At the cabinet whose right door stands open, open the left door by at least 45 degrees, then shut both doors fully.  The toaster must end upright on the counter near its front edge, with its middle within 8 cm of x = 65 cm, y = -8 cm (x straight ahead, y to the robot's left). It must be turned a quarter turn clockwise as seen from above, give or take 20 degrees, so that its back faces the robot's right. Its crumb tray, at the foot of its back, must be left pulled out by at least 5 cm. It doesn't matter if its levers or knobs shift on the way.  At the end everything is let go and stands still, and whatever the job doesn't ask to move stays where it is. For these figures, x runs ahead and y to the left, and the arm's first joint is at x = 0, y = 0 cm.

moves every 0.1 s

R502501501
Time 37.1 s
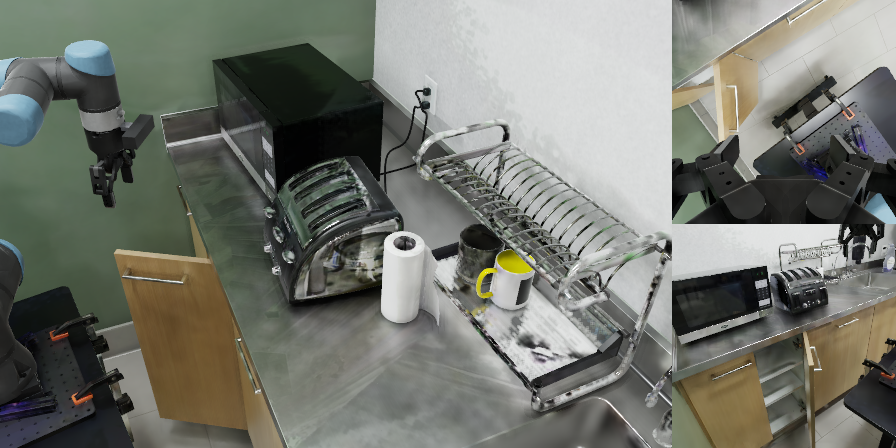C537 R387678511498600500488500401085

R507503504499499499500
R515506509498497497500
R523509515497496496500
R529513522496494494500
R534518529496494493500
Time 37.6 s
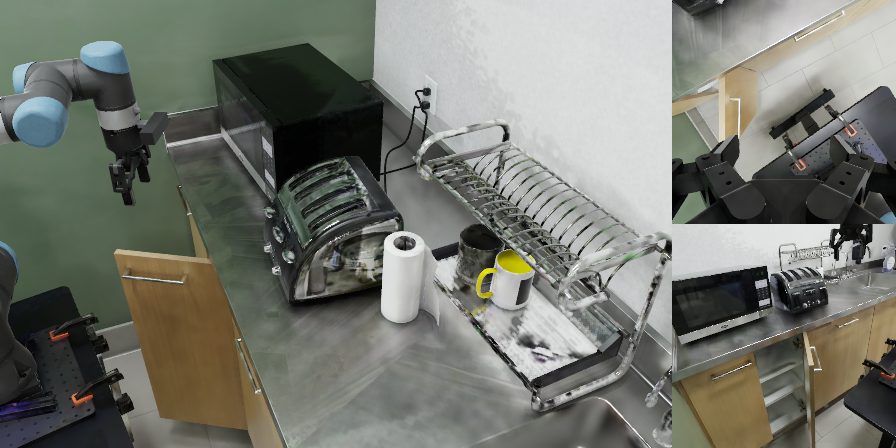C537 R396681517505600496493497400085

R537522537495492491500
R539527545495492491500
R537531555495491489500
R534534563496491488500
R529538572497490487500
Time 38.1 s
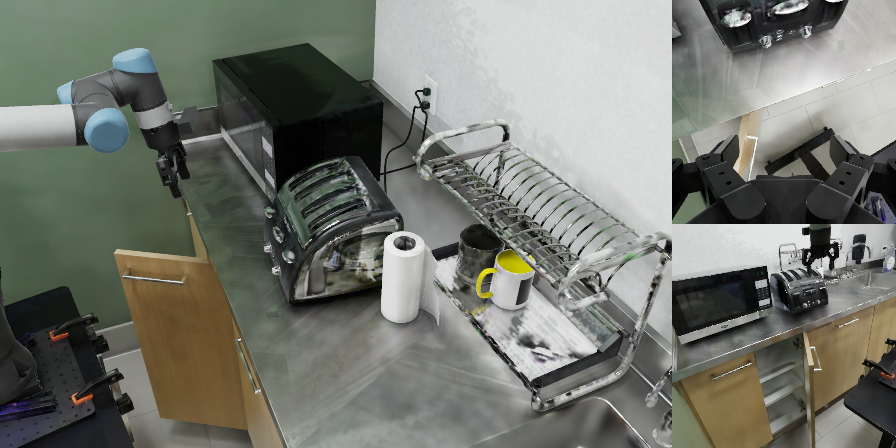C537 R413693541523597492505490401085

R522542578498490487500
R512545584499490486500
R502547588500490485500
R491549589501490485500
R480551588503491485500
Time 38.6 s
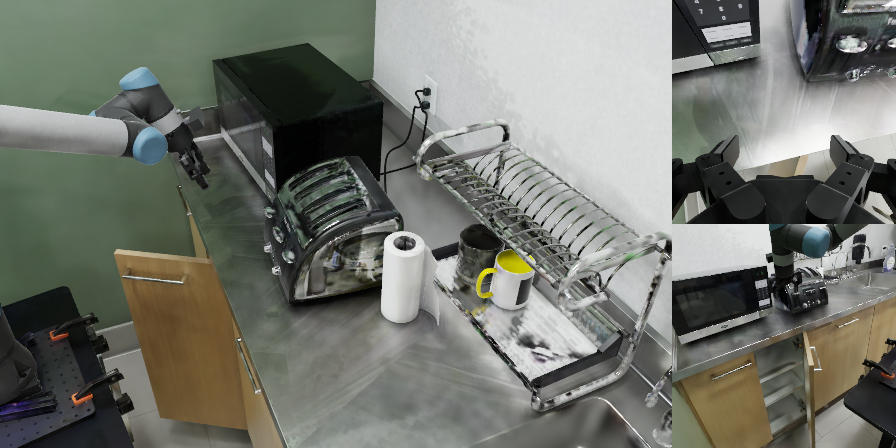C537 R416714579546589497518488402085

R469551584504491486500
R460551580505491486500
R452551572505491487500
R447550564506492488500
R444547554507493490500
